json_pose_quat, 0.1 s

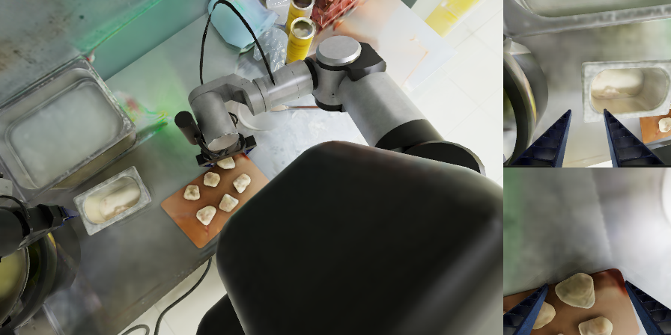R 327 -71 13, 0 0 -100, -36 -93 0, 103. L 438 327 150, 14 -17 -97, -19 -97 14, 45. Camera 138 6 784, 16 -14 -98, -67 -75 0
{"right": {"position": [0.327, -0.071, 0.013], "rotation": [0.000, -0.983, 0.181, -0.001], "gripper": 0.103}, "left": {"position": [0.438, 0.327, 0.150], "rotation": [0.080, 0.990, -0.090, 0.080], "gripper": 0.045}}

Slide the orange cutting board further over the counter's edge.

{"right": {"position": [0.324, -0.065, 0.013], "rotation": [0.000, -0.984, 0.178, -0.001]}, "left": {"gripper": 0.044}}
